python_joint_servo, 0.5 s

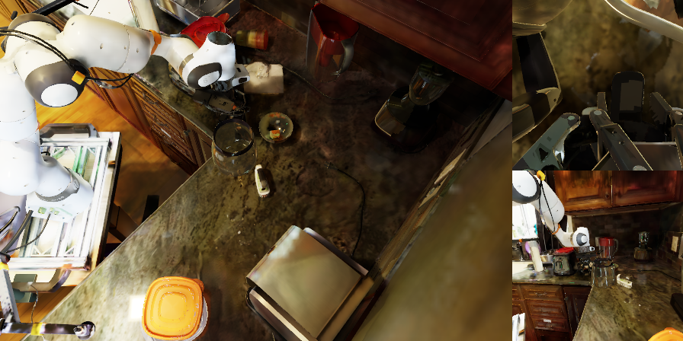R joints 18 24 11 -111 -10 132 -32, 536 278 392, -4 -7 -100, -92 40 0, 46. Camera 635 -477 1446, 1 45 -90, 100 -2 0
arm.servo_j([0.314, 0.415, 0.189, -1.936, -0.171, 2.297, -0.562])
arm.gripper.move(0.046)

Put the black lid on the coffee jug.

arm.servo_j([0.310, 0.410, 0.190, -1.948, -0.176, 2.307, -0.559])
